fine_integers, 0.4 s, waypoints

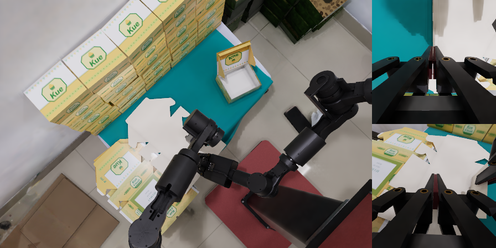R 385 143 74, 69 32 -64, 42 -91 -1, 0. L 443 60 61, 22 3 -98, -9 100 1, 1. Camera 378 154 1204, 9 -9 -99, -70 -72 0
38477,14340,7433,-26284,-5754,-12224,0,44350,6011,6102,-1304,29166,355,102

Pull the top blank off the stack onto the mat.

38753,14620,5480,-26259,-5738,-12250,0,44359,6011,6111,-1305,29159,358,0
